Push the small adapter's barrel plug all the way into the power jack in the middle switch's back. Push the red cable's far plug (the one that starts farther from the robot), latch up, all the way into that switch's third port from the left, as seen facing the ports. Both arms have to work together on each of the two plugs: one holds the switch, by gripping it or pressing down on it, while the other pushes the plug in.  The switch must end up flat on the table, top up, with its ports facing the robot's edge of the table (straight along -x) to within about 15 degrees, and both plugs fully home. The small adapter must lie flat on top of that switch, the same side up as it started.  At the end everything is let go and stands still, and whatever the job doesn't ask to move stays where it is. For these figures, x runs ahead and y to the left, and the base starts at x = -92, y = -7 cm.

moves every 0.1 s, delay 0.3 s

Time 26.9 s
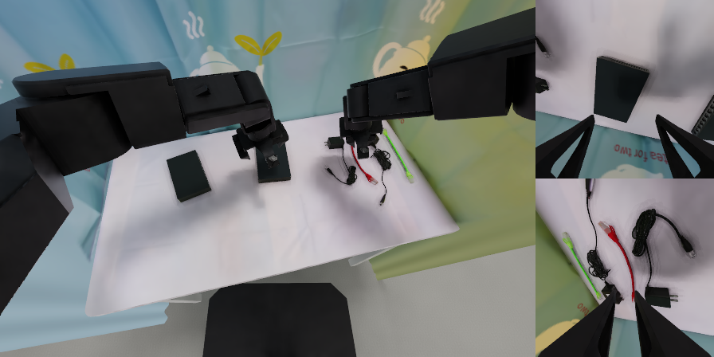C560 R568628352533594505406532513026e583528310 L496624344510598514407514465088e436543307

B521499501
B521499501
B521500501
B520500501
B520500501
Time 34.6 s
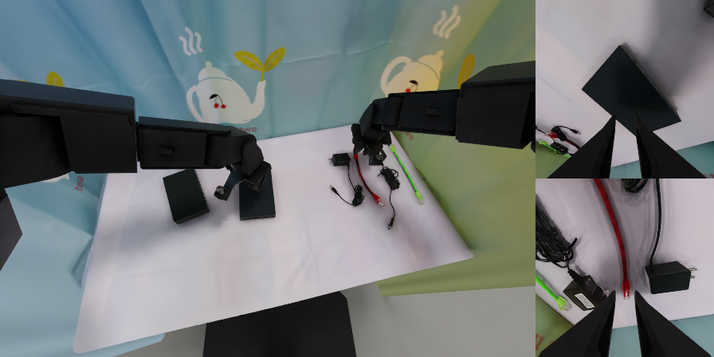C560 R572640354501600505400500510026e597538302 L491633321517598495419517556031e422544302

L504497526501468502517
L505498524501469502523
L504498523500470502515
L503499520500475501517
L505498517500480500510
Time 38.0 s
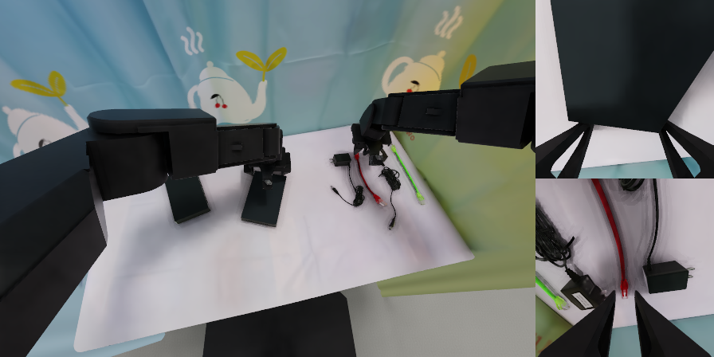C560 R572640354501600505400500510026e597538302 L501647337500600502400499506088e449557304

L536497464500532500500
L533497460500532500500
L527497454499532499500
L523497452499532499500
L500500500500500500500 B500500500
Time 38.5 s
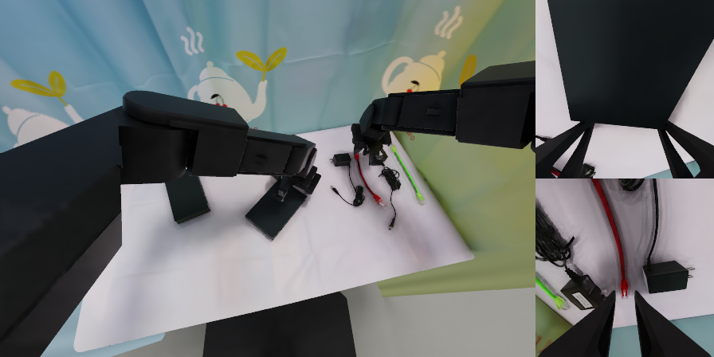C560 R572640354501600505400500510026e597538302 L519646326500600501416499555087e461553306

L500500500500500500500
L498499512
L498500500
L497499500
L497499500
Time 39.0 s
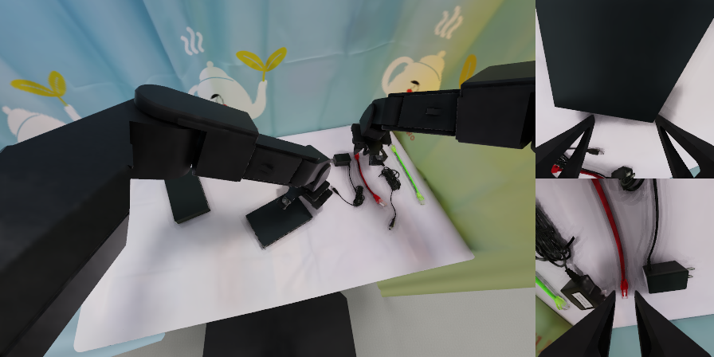C560 R572640354501600505400500510026e597538302 L525646319500600502430499572087e465552307

L492497495499498500500
L488494489498497500500
L491495484498500500500
L496496484499504500500
L502497483499508499500
L503498482500509499500e496505498
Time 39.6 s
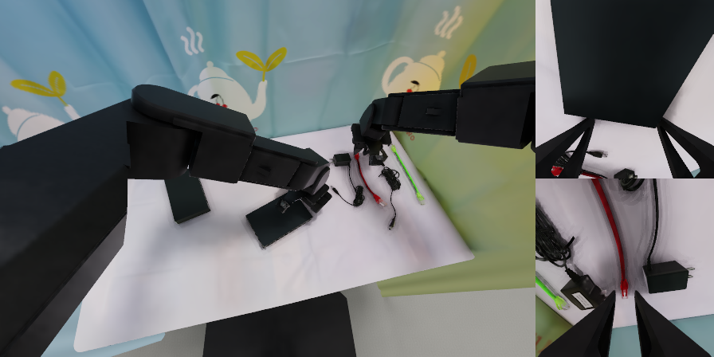C560 R572640354501600505400500510026e597538302 L524646316500600501430499571087e464552307

L504498480500512500500e497506497
L505500475498514499500
L504502471498515499500
L502502470499515500500
L499501473499514501500
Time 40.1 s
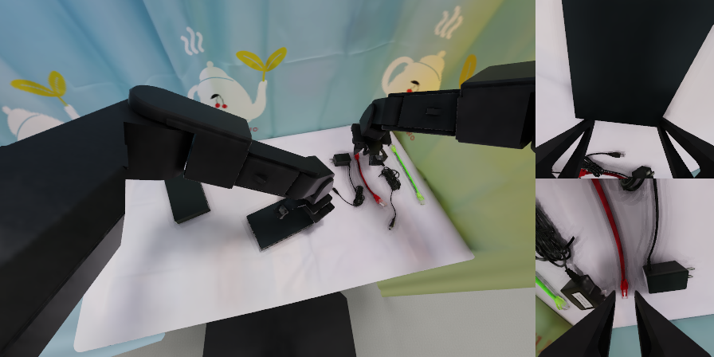C560 R572640354501600505400500510026e597538302 L525644309500600502442499581087e463552307

L499499477499513500500e494508496
L501497485499508500500e493509496
L501499489497501499500
L497490496
L497478499
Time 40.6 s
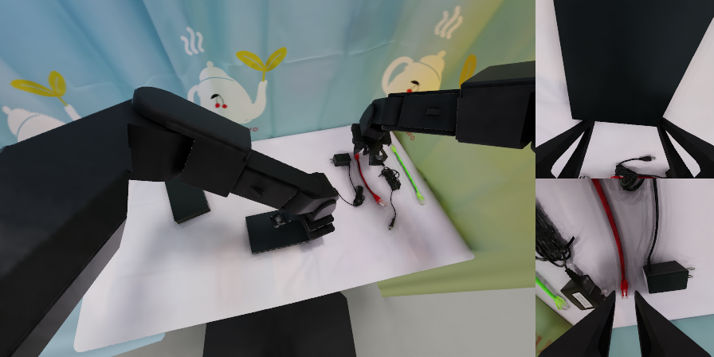C560 R572640354501600505400500510026e597538302 L526645299499600503463497593088e463553306

L485471501497498497483
L472468508497497495483e453485505
L451479510495495495462e434489500
L443490507494495494473
L440493505494495495460
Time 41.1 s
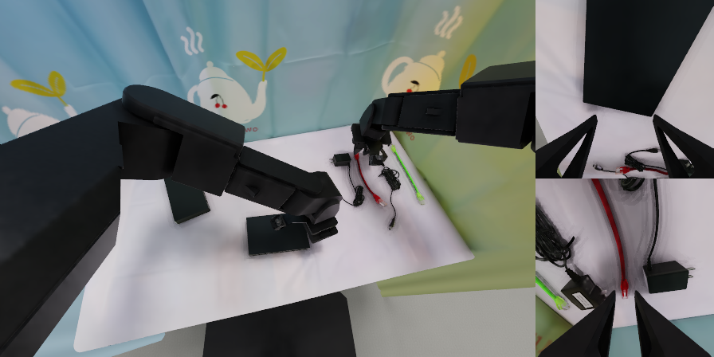C560 R572640354501600505400500510026e597538302 L524638296501600497463503593075e458551306

L442491507494495495475
L455490507496495495471
L463492509498495497486
L482492505499498498500
L493493506
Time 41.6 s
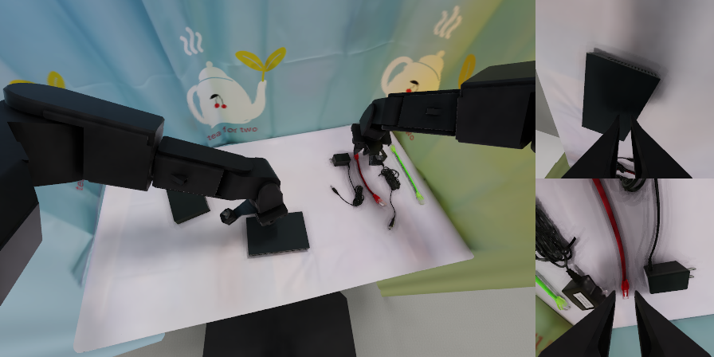C560 R572640354501600505400500510026e597538302 L498636297510599486458517589009e429547303

L500493505
L500493505
L500493505
L500494505
L499495505
L498497503
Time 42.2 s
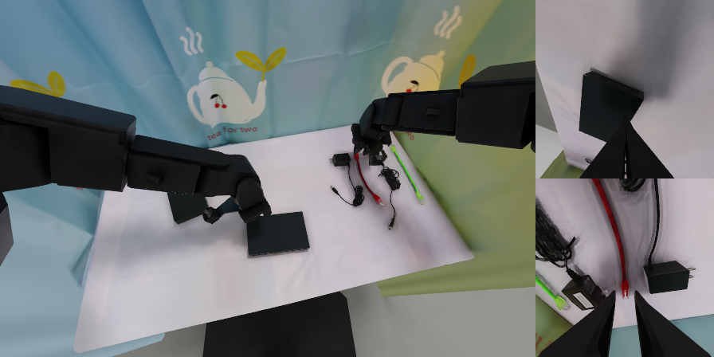C560 R572640354501600505400500510026e597538302 L491635297511598484456520588000e421545301

L498498502
hold
hold
hold
hold
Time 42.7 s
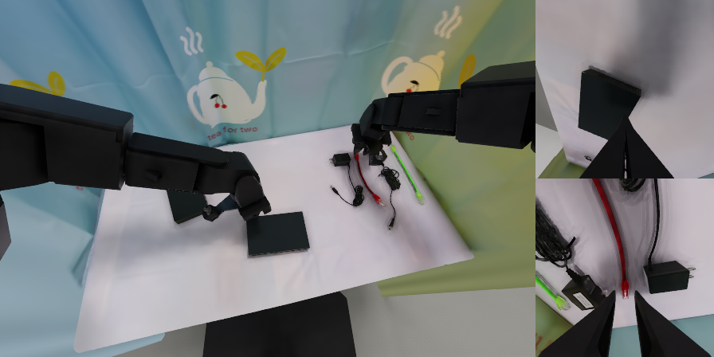C560 R572640354501600505400500510026e597538302 L491634298512598485456519588000e421545301

L505499490501504501500
L511500481502508501500
L520502463502514502500
L529503451502518503500
L534503441500521502500
L532504440500521502500e539528501
L522512449499516502500e530532496
L518518457497510501500
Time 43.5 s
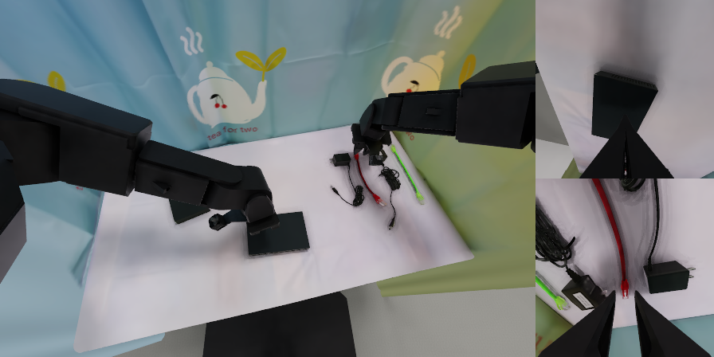C560 R572640354501600505400500510026e597538302 L497634290506599491470510595000e427547303

L510522478499506501500
L506525487499503500500
L501523497
L500516501
L502508505
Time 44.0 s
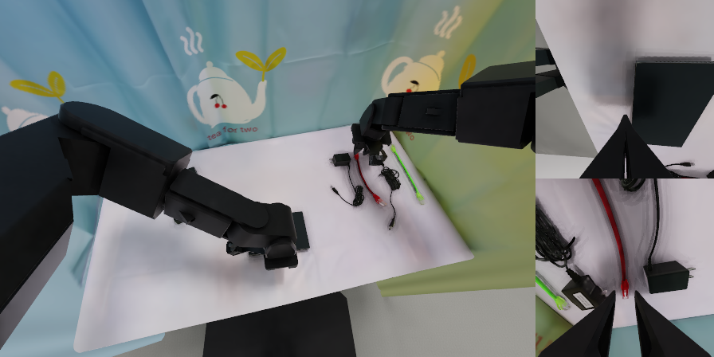C560 R572640354501600505400500510026e597538302 L506639275503600492488508599000e439556303

L502505508e501503498
L504503516e500500499
L505503524
L503504527
L502503529
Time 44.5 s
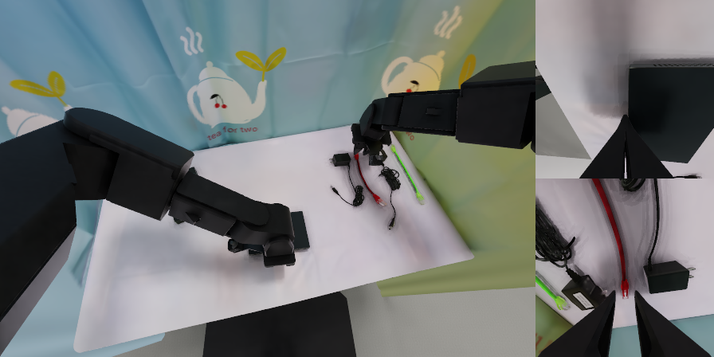C560 R572640354501600505400500510026e597538302 L505643277503600491491509599000e439557302

L503501530502498502500
L504501526
R500506501500498500500 L506491513
R499513503500497500500 L505482505e498493502
R501516502 L501472507500498498500e487488501
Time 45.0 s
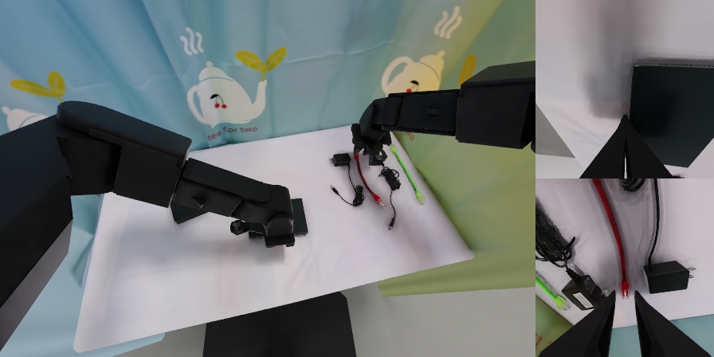C560 R572640354501600505400500510026e597539302 L505644287502599490489510599000e439555303

R501517497 L496469510498495496500
R502515497 L479481526497488497500
R503513499 L474492539497484497500
R502509498 L471500542496482498500
R501505498 L471501544497482498500
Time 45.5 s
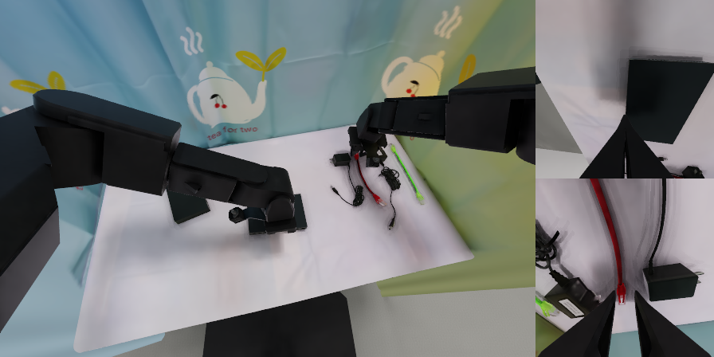C560 R571644355499600506400499507026e594541303 L505635293505599489483512598000e434550304

R500503498 L477501537499485498500
R500503498 L480501529499488499500
R500503498 L490501514499494500500
R500503498 L495501508
R500503497 L500501502
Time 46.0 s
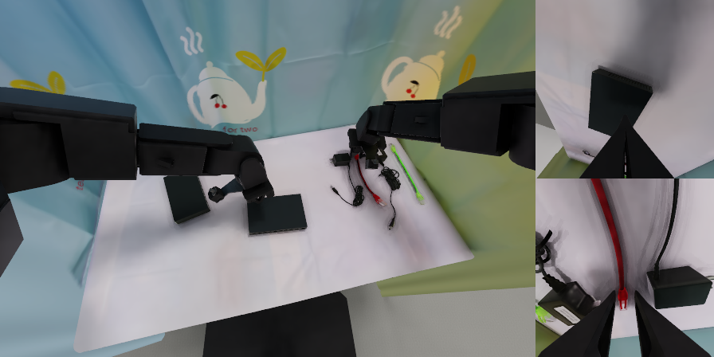C560 R572646355500600506400499507026e593543303 L493633309514598485460520590000e422546301

R500503498
R500503497
R500503497
R501503497
R500503498
R501503498
R501503497
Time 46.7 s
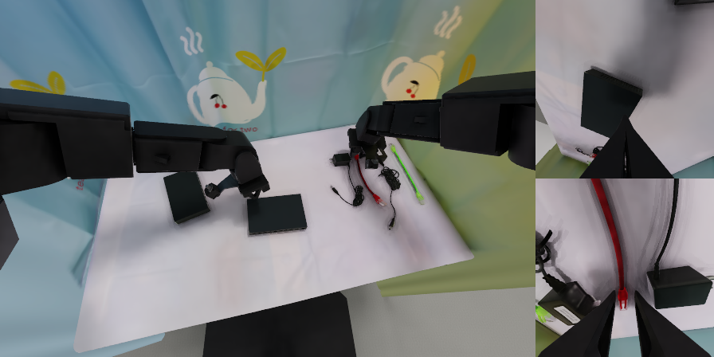C560 R572646355500600506400500507026e593543303 L491634312514598485457520588000e420545300

R501503497
R501503497
R501503497
R501503497500500499474
R500503498500499499474
R499503495498499500487
R499503496499500500490
R499503496499500500490
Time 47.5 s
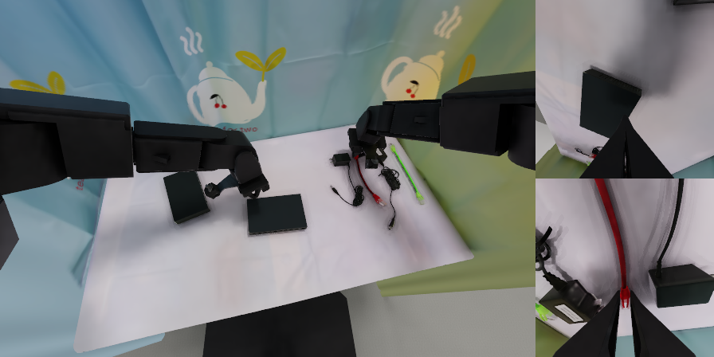C560 R572646356501600507400500507012e593543303 L491634312514598485457520588000e420545300

R499503495499500500490
R499503496
R499503495
R499503495
R499503495
R500503496
R500503496
R499503495
R499503495
R499503496
R500503496
R499503496
R499503495
R499503495
R499503496499499500514
R500503496499500500509
R499503495499500500508
R498503496
R498503496
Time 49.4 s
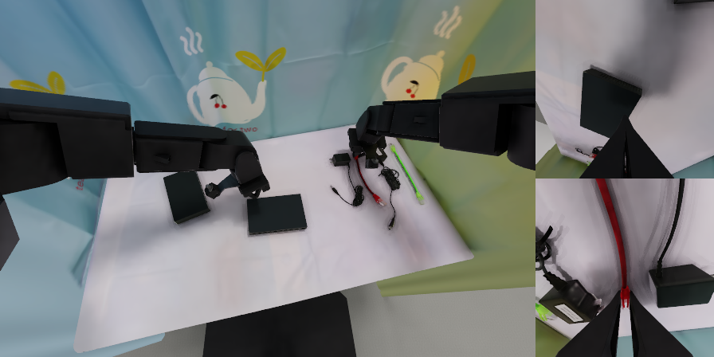C560 R573646356501600506400500507015e593543303 L491634312514598485457520588000e420546300

R498503496
R498503494
R498503493
R497503493499499501482
R498503493499499501482
R501503493498500500490
R500503493498500500490
R501503493499500500490
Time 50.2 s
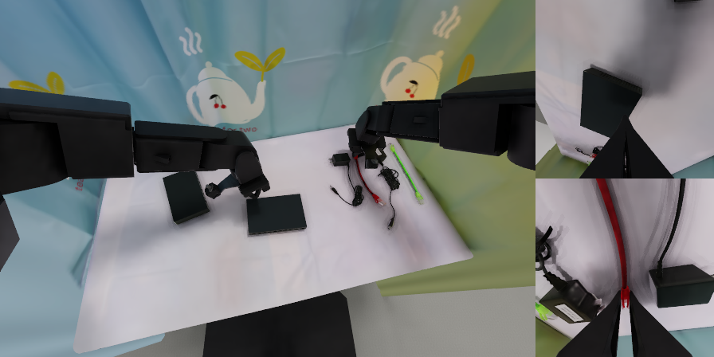C560 R572647356501600507400500507011e593543303 L491634312514598485457520588000e420546300

R501503493
R501503493
R499503493
R500503493
R500503493
R499503493
R499503493
R499503493
R500503493
R500503493
R500503493
R499503493
R499503493
R500492494497499498490 L498506499
R501480494495499496490 L497514498499501501500
R496462496495497493490 L496516497
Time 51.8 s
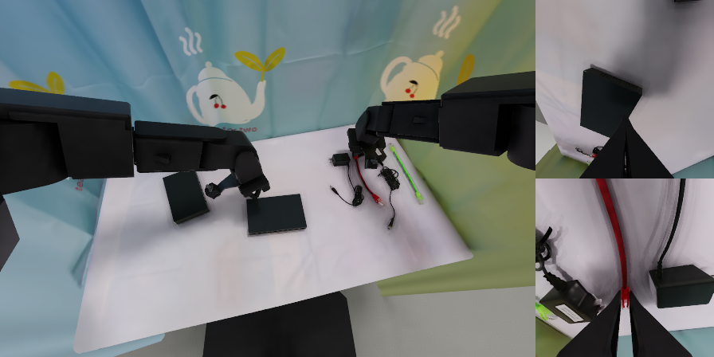C560 R572647356501600507400500507011e593543303 L491634312514598485457520588000e420546300

R492444504497497491490 L499516495
R473449499503499496490 L501511495
R457468486508502502490 L501509496
R442490462504502507490e510507494 L500508495
R442495457503501506490 L501507495
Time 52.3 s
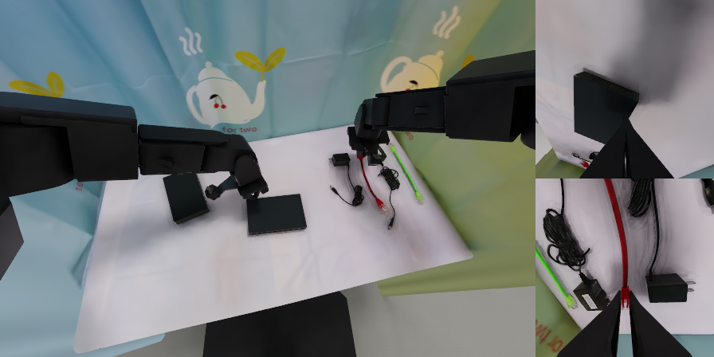C560 R572636351514599499401514507011e592537305 L490638313513598485457519588000e421547300

R445495460504502507490 L501507495
R445491464505503506490 L502507495
R446491460504501507490 L501508495
R446493455503498507490 L501509495
R457495449500494506490 L501509495
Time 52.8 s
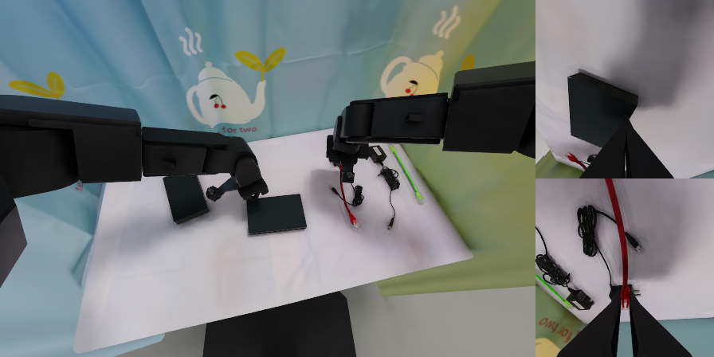C560 R552633336513599508402511517011e594541303 L490640313513598485457519588000e422548300

R461496448497490506490 L501511495
R468495447497488505490 L501511495
R472495448497488505490e493514495 L500511494
R474497445497488505490e491517494 L499511494
R477496448498488503490 L499511494
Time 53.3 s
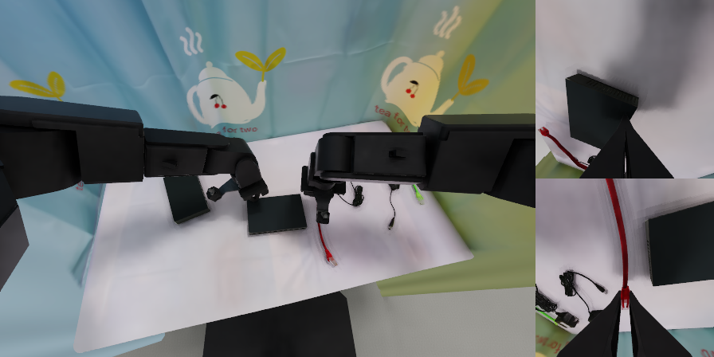C560 R533634312507599510401506511011e591557298 L490641313514598485458520589000e423549300

R471501449497490503490 L498511494
R463505452498490504490 L498511494
R457509472502494502490 L499511494
R455514481502498501490 L498511494
R462516494503501500490 L498511494
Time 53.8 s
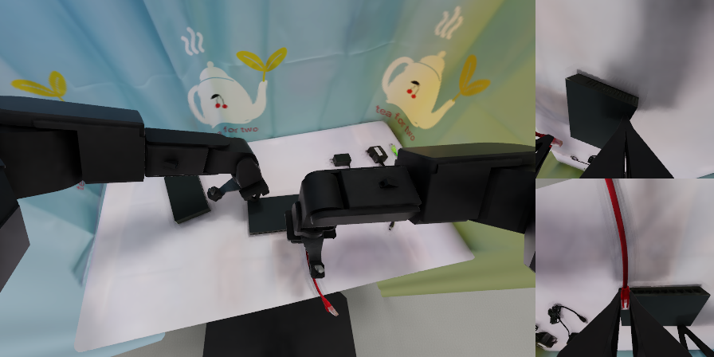C560 R520637285501600505400502493011e583568295 L491641313514598485458520589000e423549300

R471514496502502499490 L499511494
R484507505e479492508 L498511494
R492503512e485480516 L499511494
R500498525505500498490 L498511494
R501495530505501499490 L498511494
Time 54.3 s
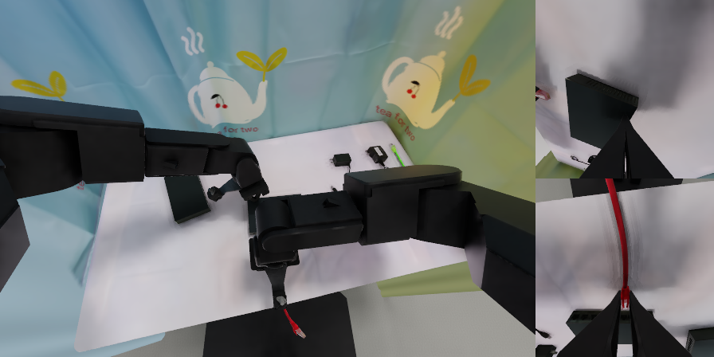C560 R501643273498600506401499489011e565576293 L491641313514598485458520589000e423549300

R500495522e493471520 L499511494
R500494522503500500490e491468521 L498511494
R502493524505499499490 L498511494
R503495517504500499490 L498511494
R501496510 L499511494
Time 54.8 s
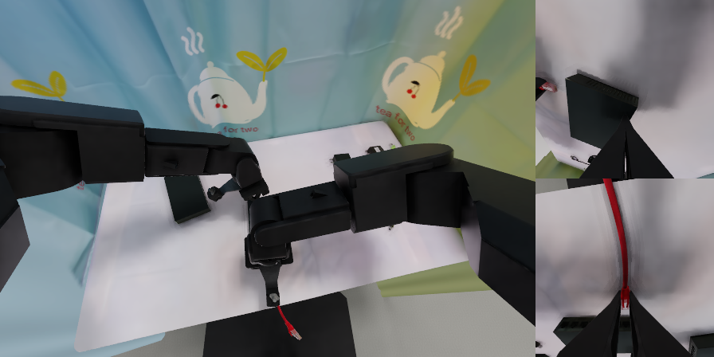C560 R499645276498600505401499490011e560570298 L491641313514598485458520589000e423549300

R500496509 L499511494
R500495509 L498511494
R501495509 L498511494
R500496508 L498511494
R500496507 L498511494
R500497505 L498511494
R500498503 L498511494
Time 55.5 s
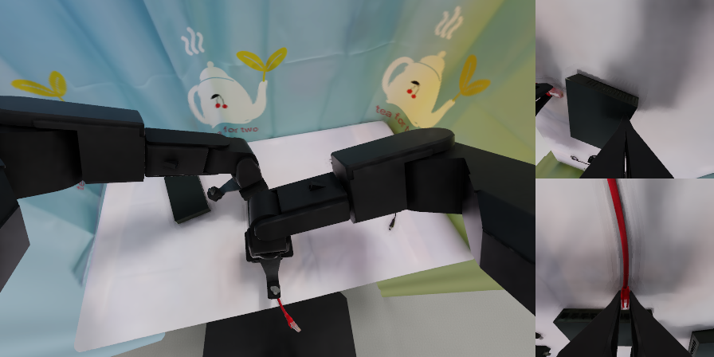C560 R500644279499600507401500489011e559566300 L491641313514598485458520589000e423549300

R501499502 L499511494
L499511494
L498511494
L499511494
R498499501 L499511494
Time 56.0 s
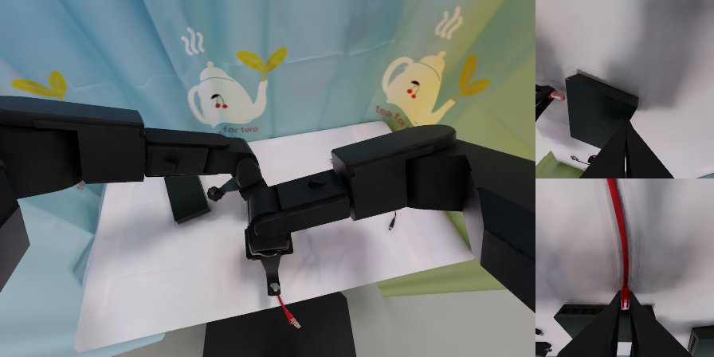C560 R500644281499600508401500489011e559564301 L491641313514598485458520589000e423549300

R496500502 L498511494
R496500504e490486507 L498511494
R495499505e488482509 L498511494
R500498505 L499511494
L498511494
R501501495 L498511494
R500501495 L498511494
R500501495 L499511494
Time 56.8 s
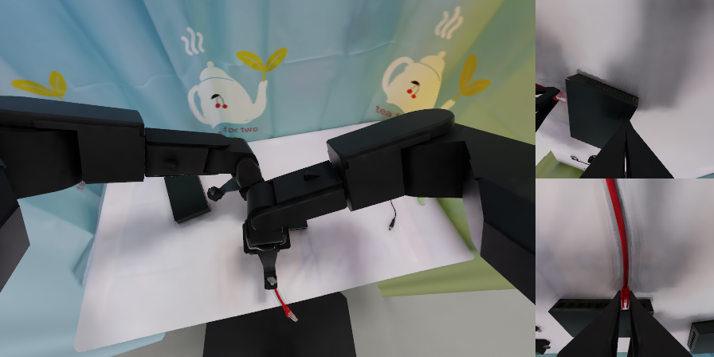C560 R498643284499600509401500490011e556560304 L491641313514598485458520589000e423549300

R500501495 L498511494
R499500497 L498511494
R499500497 L498511494
R499500497 L499511494
R500500498 L498511494
R500500498 L498511494
R500500498 L498511494
L498511494
L499511494
L498511494
L498511494
R499500502 L498511494
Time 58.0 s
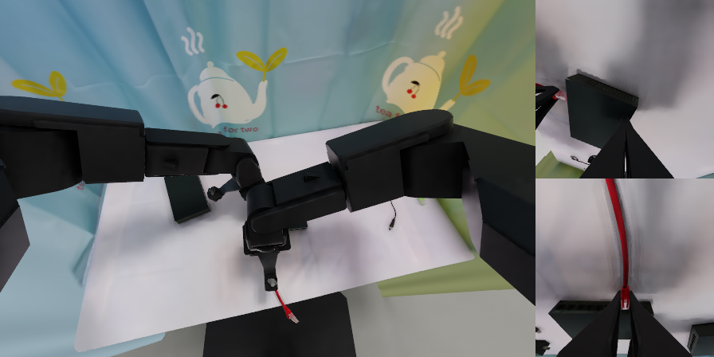C560 R498644283499600509401500489011e556560304 L491641313514598485458520589000e423549300

R499500504 L498511494
R499500508 L498511494
R500499512e494486506 L498511494
R500498513e494484507 L498511494
R501496517 L498511494
R500496514 L498511494
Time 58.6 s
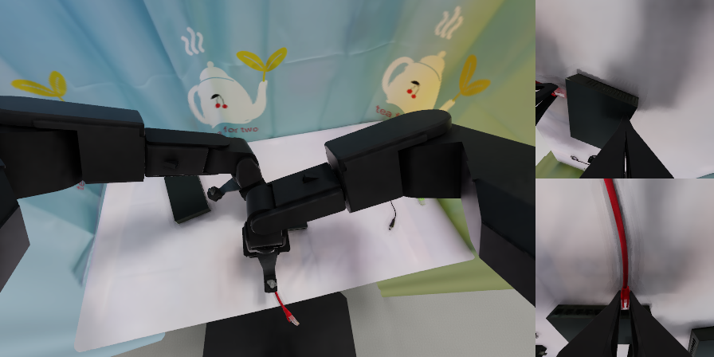C560 R498645282499600506401499489011e555560304 L491641313514598485458520589000e423549300

R501497511 L498511494
R500497510 L498511494
R500497510 L498511494
R500497510 L499511494
R500496510 L498511494
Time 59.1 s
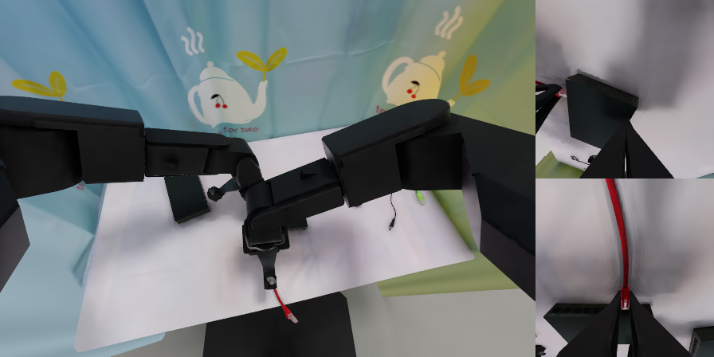C560 R498645283499600506401500489011e553557305 L491641313514598485458520589000e423549300

R500497508 L498511494
R500498504 L498511494
R500499502 L498511494
R500499502 L498511494
R500499502 L498511494
L499511494
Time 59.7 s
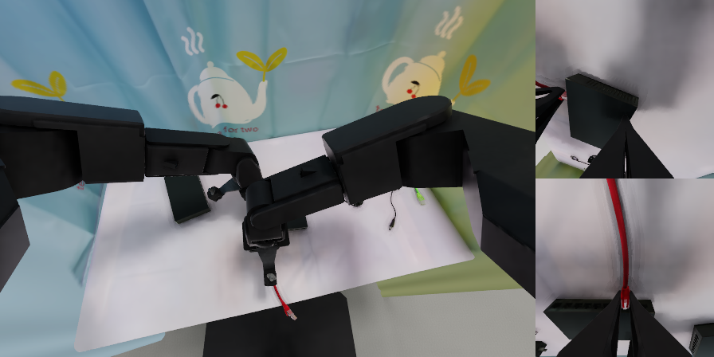C560 R498644285499600508401500489011e553556305 L491641313514598485458520589000e423549300

L498511494
L498511494
L498511494
L498511494
L498511494
L498511494
R500499503 L498511494
R500499505 L498511494
R499499507 L498511494
R499499507 L498511493
R499500504501500500490 L498511493
R499500503 L498511493
R499500503 L497511493
R499499505501500501490 L497511493
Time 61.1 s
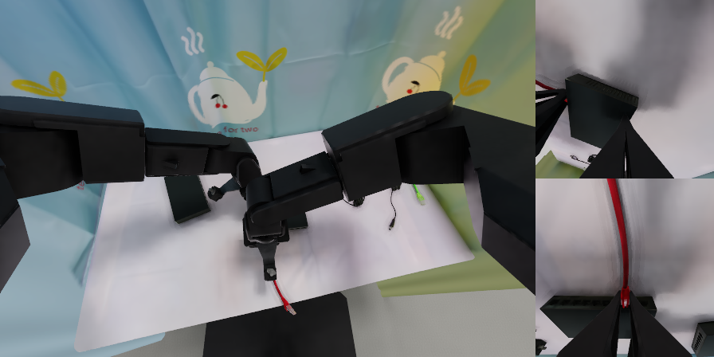C560 R498644288500600509401501489011e553555306 L491641313514598485458520589000e423549300

R498500507 L497511492
R499500508 L497511492
R499500507 L497511492
R499500507 L497511492
R499500507 L497511491
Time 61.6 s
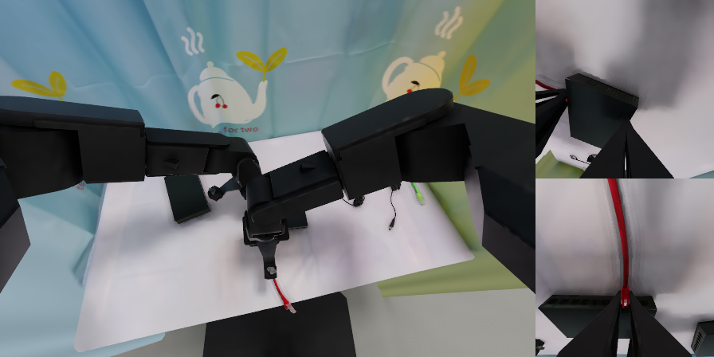C560 R498645288499600508401500489011e553554306 L491641314514598486458519589000e423549300

R500500507 L498511491
R500500507 L498511491
R500500507 L497511491
R499500507 L497511491
R500500507 L498511491
R500500507 L497511491
R499500507 L497511491
R500500507 L497511491
R499500507 L497511491
R500500507 L497511491
R500500505 L497511491
R500499503 L498511491
R500499500 L497511491
R499499496 L497511489
R499499495500501500519 L497511489
R499498496499501501519 L497511489
R498499495498501501517 L497511489
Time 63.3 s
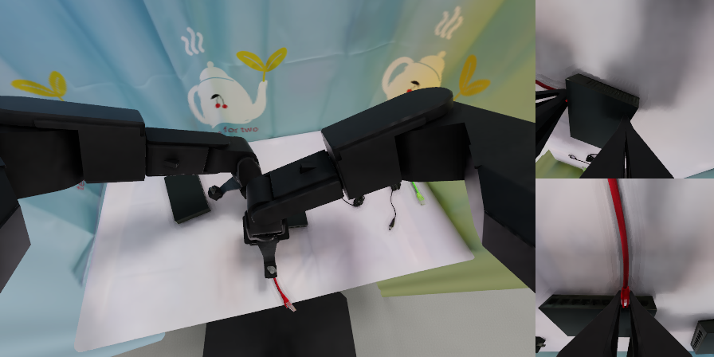C560 R498645289499599511401501489011e553554306 L491641314515598486458519589000e423549300

R500500494 L497511489
R500501493 L497511489
R500501494 L497511489
R500501494 L497511489
R500494494 L495501493
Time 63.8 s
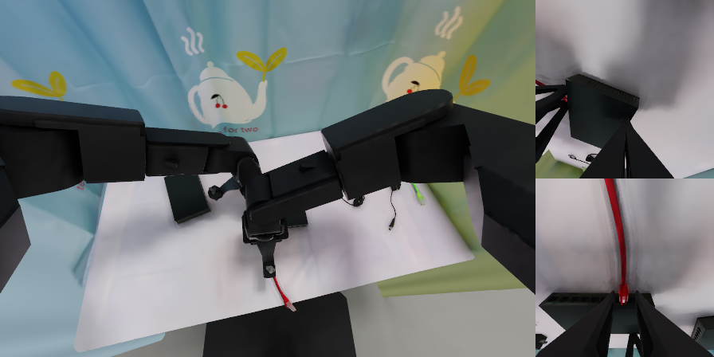C560 R497644290499599512401500489028e553554306 L491641314515598486458519589000e423548300

R500489494 L492490497
R499481495 L486476505499497502514
R501476495 L483464515501493501506
R508473502499501501500 L482468521504478503507
R515473508498503501500e516471511 L486480518505466504500
R528482514497507500500e524469510 L491489504503466503508
R536490521499507498500 L491494501502465503507
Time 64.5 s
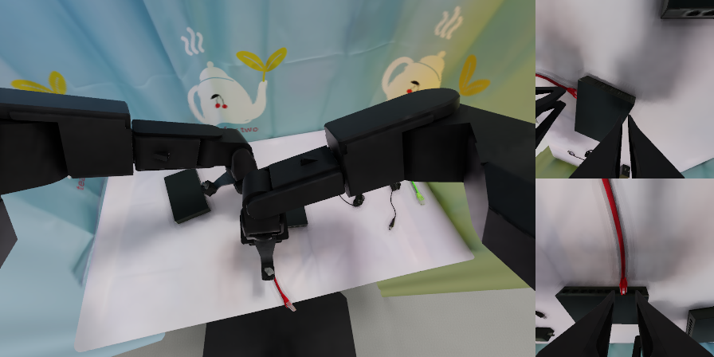C560 R497637288500600510400501490028e555553307 L486634317512598487448518583006e419545300

R540498516496510498500 L489497500501464504510
R539499512494510498500 L489497503502464504507
R534496518494510498500e527481501 L492496505503464503510
R532495525496510498500e524477501 L496497505502465503507
R529496533499512499505 L501497505502466503510
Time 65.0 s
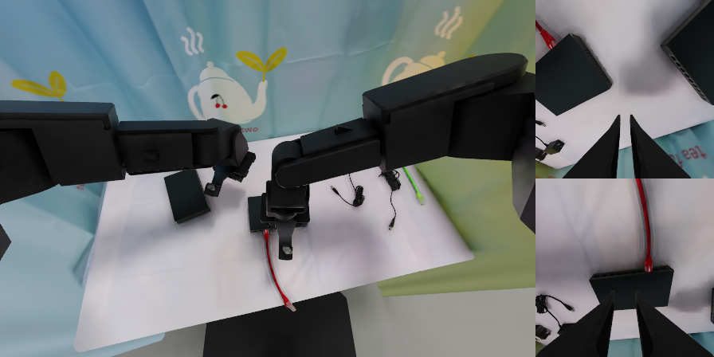C560 R511631294501600503400501505028e568543310 L478629324504600501405504532015e415548297

R529500535500516500505 L501498508503464503507
R525500537501517500507 L499501507497465494505
R519498539501517501505 L501503505491467484500
R514496541501517501507 L495502507490466480500
R514500542501517501505 L496504508490466479500
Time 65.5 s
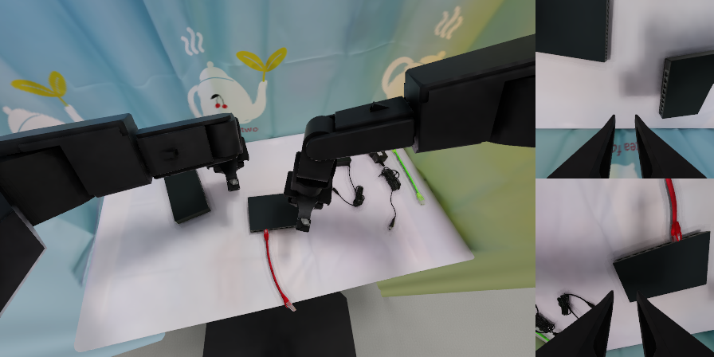C560 R523630305500600496403501525032e580537309 L473626329494600507405497467028e419558294

R510498529502511500500 L500503502493480486500
R512496528502510499506 L501502500492480486500
R510495528499513502506 L500496506492473482500e486500488
R518494539501517500508e507497498 L499497505488466478500e484505482
R517495538501517502505 L485492514489462481500e486513477
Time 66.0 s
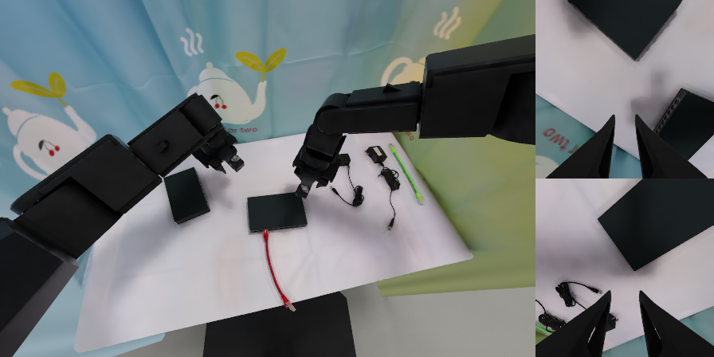C560 R528631321497600497412499547040e584535308 L471628333522598498433513427028e418573283

R523499534500520501505 L472496520489457480500e494528466
R529502527499522499500 L476509508487461480500
R529503521499524498500 L490511497486466478500
R529503517499526497500 L504503500489467476500e521537462
R531504514499526497500 L500503500485467484500e508523468
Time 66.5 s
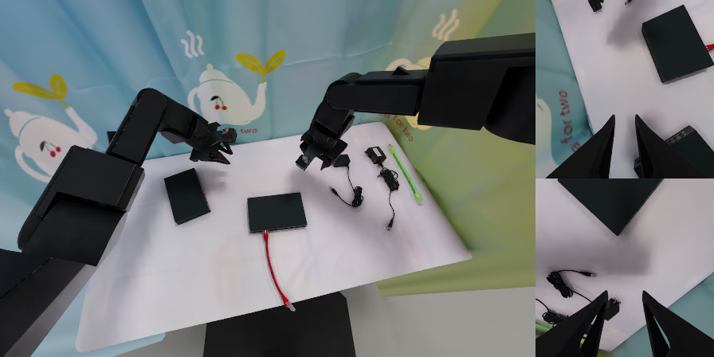C560 R534629338494600499428496569048e586535308 L470626338554584507488516402028e417582273

R534504512499526497500 L488510493477471495500
R535504510499524497500 L490508492475472498500
R532504509498522498500 L495502492476472498500
R525504506498518498500 L502496491478473497500e507513477
R521505505499515498500 L502494490479472496500e504511480
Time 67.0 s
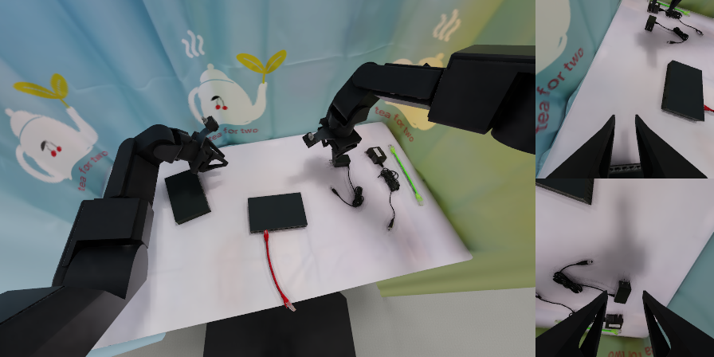C560 R547628346498600501463498593049e592538305 L467628339565573521547483413028e424596256

R514509500499510499500e507509495 L498496487478474499500
R511512498499506499500e504511496 L497495487478474498500
R507516497499503500500 L502493490479474497500e510508492
R505516497 L502493491480474497500e489499498
R502515497 L497496490484481500500
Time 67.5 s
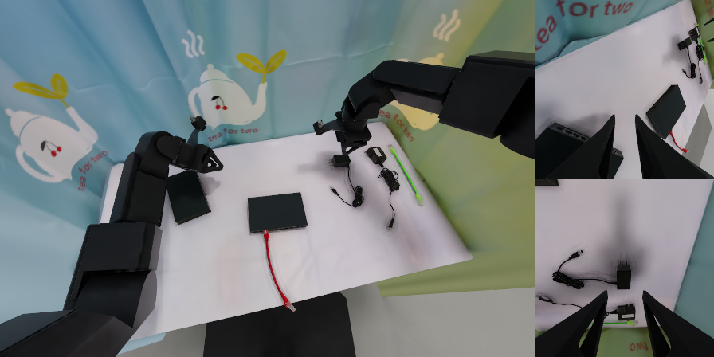C560 R555629350500600501488499599049e596540303 L464630334556580518580452465028e428601248

R500516496 L491498491487486502500
R498512495 L496498495493492500500e484495501
R499507496 L497497497e485496501
R500504496 L494497499
R500504496 L496497500
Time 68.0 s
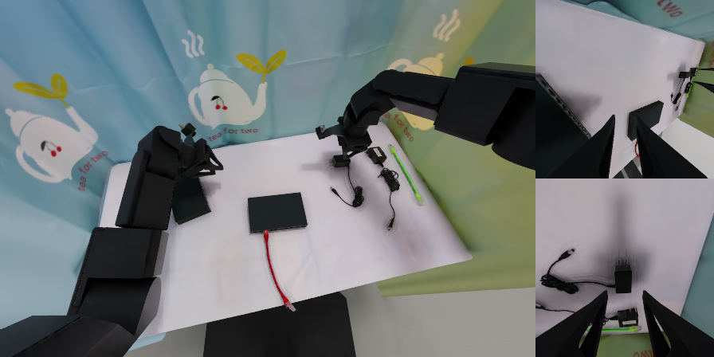C560 R558634350500600501490499600049e595543302 L465629331555583514581444515028e429601247

R499504496 L497497500
R499504496 L497497500
R499503496 L497497500
R500502497 L497498500
hold
hold
